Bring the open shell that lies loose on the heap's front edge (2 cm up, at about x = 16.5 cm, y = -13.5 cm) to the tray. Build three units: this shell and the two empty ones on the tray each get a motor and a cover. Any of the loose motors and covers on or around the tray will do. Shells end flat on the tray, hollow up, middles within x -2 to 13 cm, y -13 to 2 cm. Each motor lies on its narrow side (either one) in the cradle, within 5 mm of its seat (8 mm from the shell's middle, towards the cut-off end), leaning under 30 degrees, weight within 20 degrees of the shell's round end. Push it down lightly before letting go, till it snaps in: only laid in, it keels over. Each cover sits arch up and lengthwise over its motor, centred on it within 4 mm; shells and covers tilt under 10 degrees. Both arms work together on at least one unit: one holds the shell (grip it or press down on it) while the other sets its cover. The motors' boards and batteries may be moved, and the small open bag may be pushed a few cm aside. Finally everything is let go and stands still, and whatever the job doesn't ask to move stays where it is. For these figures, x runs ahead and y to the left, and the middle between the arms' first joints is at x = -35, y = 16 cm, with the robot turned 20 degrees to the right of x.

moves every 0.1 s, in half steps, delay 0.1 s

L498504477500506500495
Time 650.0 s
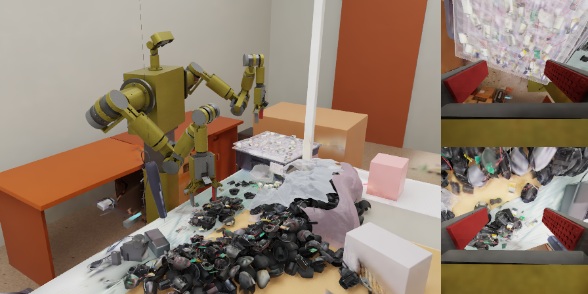C520 R483686588502600500411502454084e449656623 L553662791500600501464501407085e532633826

R503502503 L501506451500510500495
R503502503 L500514417503518501492e517470477
R503502503 L498518393503524501492e521460463
L498520388504526501492
L498518382503528501492
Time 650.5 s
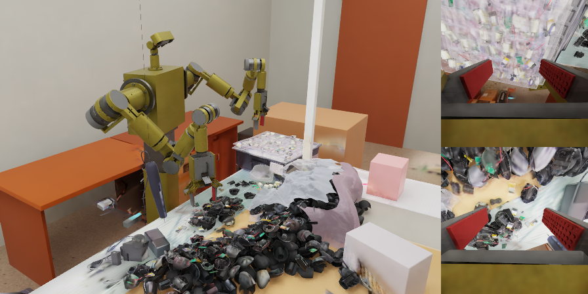C520 R483686588502600500411502454084e449656623 L552666772498600503450501413072e534629819

L497518380503526501492
L497518380503526501492
L497518380503528501492
L498518382503526501492
L496524382503526503492
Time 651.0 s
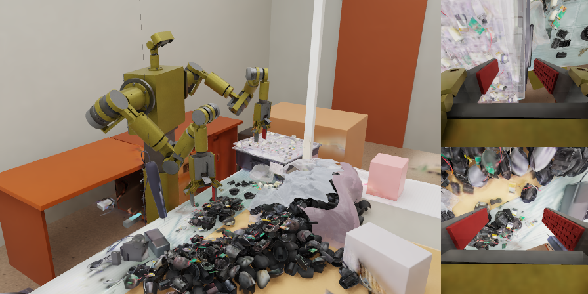C520 R483686588502600500411502454084e449656623 L551673739496600505429501429056e533623796

L494526383503526503492
L489548398503524501492
L485570412503524501492
L481586430501522502492
L482598449503518501492e457526445
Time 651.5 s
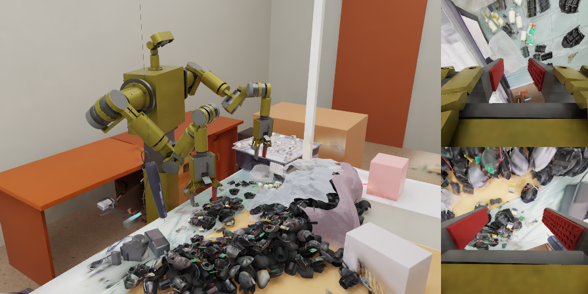C520 R483686588502600501411502454084e449656623 L548687712494600508414499448039e526616773

L489578468503512501492e465526462
L493556487500504500492
L500524494499502498492
L504504499501500497493
L506494498
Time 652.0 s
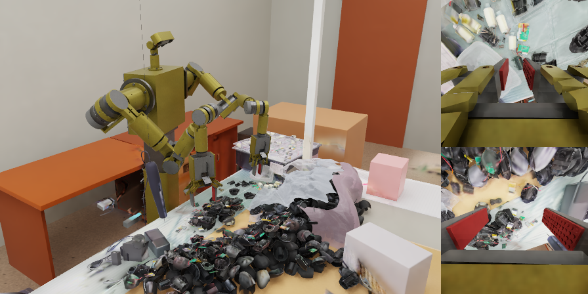C520 R483686588502600501411502454084e449656623 L545704707493599509411498455023e519622767

L506494498
L506496498
L506496498
L504496499
L502498499
hold
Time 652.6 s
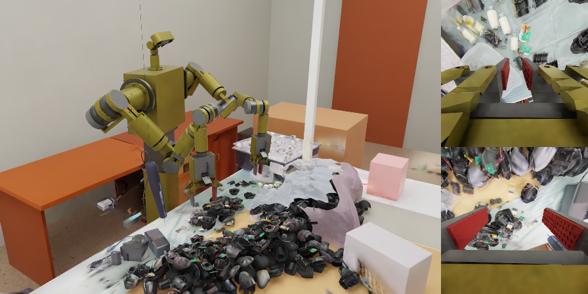C520 R483686588502600501411502454084e449656624 L546703707494599510411499455021e520623768

hold
R511500519500512500495 L508496487483504493500
R523502541502524499495 L517492475465506485500
R539504573504542499492 L517518488470504487500
R552504598503556497492 L508542493482504492500
R557504605505556496492 L502528499492502494500
R557504605506556498492 L498508501e490520501
